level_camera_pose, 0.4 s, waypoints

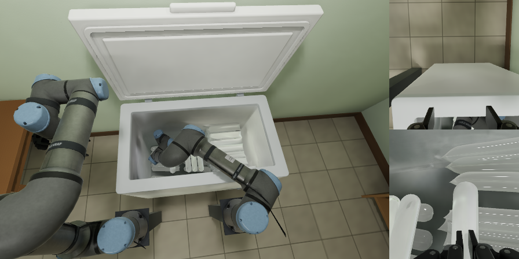R -128 1511 351, 25 87 -42, -97 22 -12, 11. L -434 778 228, 0 100 0, -10 0 99, 64. Camera 1688, 5 92 39, 100 -5 0
R468878338525587458403522488011 L391694307500600500490500599064

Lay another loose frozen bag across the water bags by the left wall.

R468877338524588458403521488000
